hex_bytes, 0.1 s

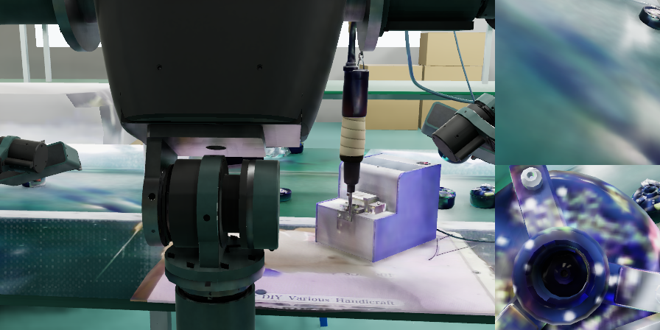R 405 197 1090, 18 36 92, 87 37 -31, 65. L -416 277 1219, 7 35 93, 96 -27 3, 86. Camera 366, 0 21 98, 100 0 0

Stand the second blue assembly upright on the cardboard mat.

79F86D6EE807792731973800800800800800800002
